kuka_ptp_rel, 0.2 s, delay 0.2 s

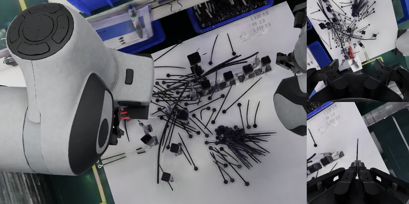R joints -2 13 13 -145 -10 166 -19, 488 -126 77, 15 4 -99, -11 -99 -6, 2. L joints -1 -41 0 -154 0 113 46, 330 229 312, 0 1 -100, -100 4 0, 85. Camera 174 49 955, 25 18 -95, 5 -98 -17

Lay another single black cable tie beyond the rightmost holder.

R: PTP_REL {A1 3.17, A2 4.53, A3 -2.38, A4 5.89, A5 3.35, A6 1.46, A7 7.33}
R: GRIP(0.0)
